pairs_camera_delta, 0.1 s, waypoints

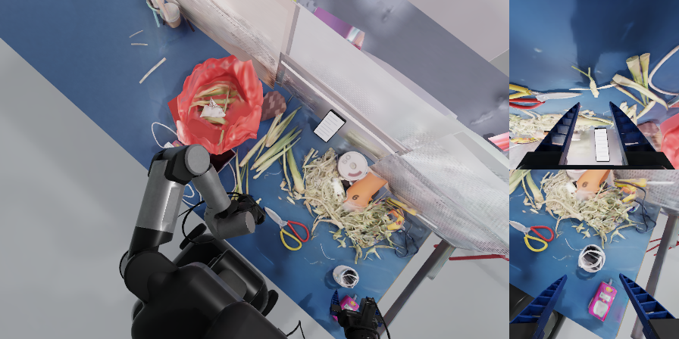R 334 440 1045, 12 -41 90, 97 23 -2, 102. L 12 129 1174, 28 -15 95, -69 -72 9, 56. Camera 1230, 1 -14 -99

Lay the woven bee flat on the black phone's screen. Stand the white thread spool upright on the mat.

R: position x=-1 y=-1 z=+9 rotation rx=-0.2 ry=-0.2 rz=-0.6 | L: position x=-1 y=+0 z=+7 rotation rx=-0.1 ry=+0.2 rz=-0.8 grip=-35
